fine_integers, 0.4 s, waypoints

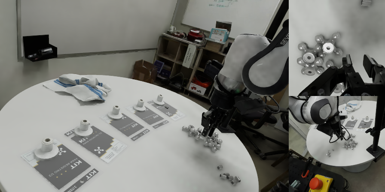R 443 -184 64, -2 3 -100, 35 94 2, 27. Camera 380 460 403, 43 -81 -41, -80 -55 25
44331,-18446,6381,-5467,-30705,-334,2736

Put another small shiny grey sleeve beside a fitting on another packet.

36238,-13313,5166,-6348,-30758,-61,2808
